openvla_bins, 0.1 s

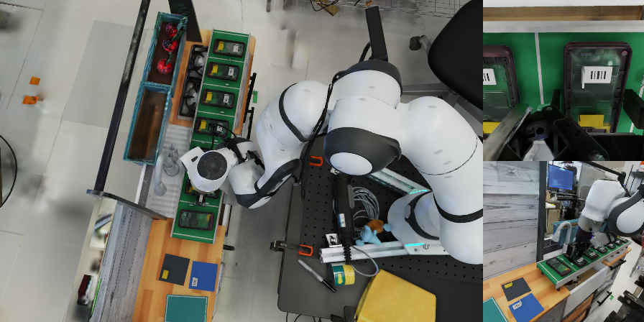R -125 86 1231, -16 22 96, -16 96 -24, 67. Camera 1291, 0 -25 -97

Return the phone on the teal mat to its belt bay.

128 128 127 127 127 129 249
